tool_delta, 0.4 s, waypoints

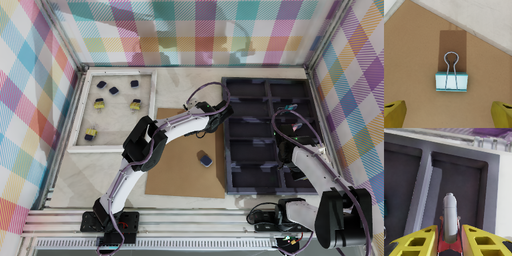R 404 868 335, 61 79 5, 15 -5 -99, 19. L -3 890 551, -33 77 54, 87 3 50, 75. Camera 960, -1 86 51, 100 1 0

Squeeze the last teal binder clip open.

R510499498500505501488 L501501499500500500501
